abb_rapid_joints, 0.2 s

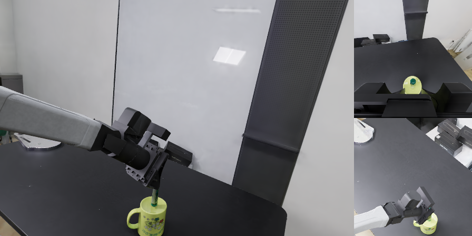R joints -9 79 53 -11 4 3, 378 -72 188, 77 -20 -60, -25 -97 0, 46. Camera -99 -365 559, 86 43 -28, 48 -87 14
MoveAbsJ [-9.3,79.3,53.2,-10.9,4.1,2.9], vmax, fine, tool0;
g_MoveTo 46.4;

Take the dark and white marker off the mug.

MoveAbsJ [-8.5,73.4,53.2,-14.4,5.2,3.5], vmax, fine, tool0;
g_MoveTo 46.1;
